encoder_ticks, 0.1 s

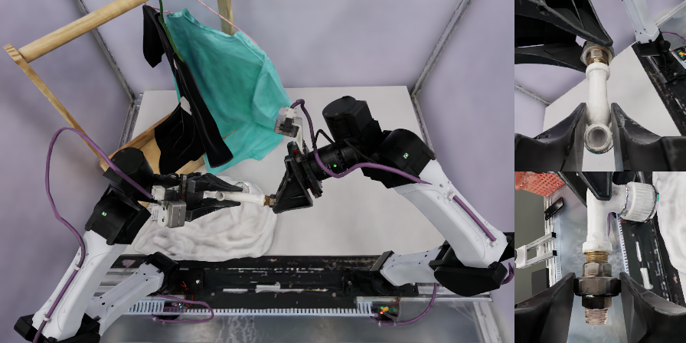R joints 48 76 101 -61 -46 12, 91 -9 410, -18 89 -41, 80 -11 -59, 44. L joints -30 43 59 -18 70 39, 97 78 410, -17 -99 -1, -79 14 -60, 23. Camera -164 7 970, 49 4 -87, 1 -100 -4
2594,2917,3198,1352,1521,2185,44,1711,2533,2723,1844,2846,2488,23

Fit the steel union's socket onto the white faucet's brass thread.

2571,2961,3225,1365,1445,2270,31,1721,2502,2673,1951,2864,2599,10
